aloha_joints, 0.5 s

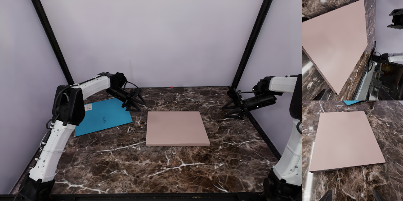R joints -12 111 81 -66 -56 -98, 363 -352 120, 14 82 -56, 98 -18 -1, 54. L joints -23 144 131 -66 61 -11, 422 68 111, -26 -84 -47, -14 -45 88, 65. Camera -185 2 657, 77 1 -64, 0 -100 -2
[-0.395, 2.514, 2.290, -1.145, 1.070, -0.184, 0.68, -0.213, 1.943, 1.410, -1.150, -0.972, -1.711, 0.56]

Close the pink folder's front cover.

[-0.384, 2.571, 2.565, -1.494, 1.077, -0.085, 0.68, -0.213, 1.943, 1.410, -1.148, -0.972, -1.711, 0.57]
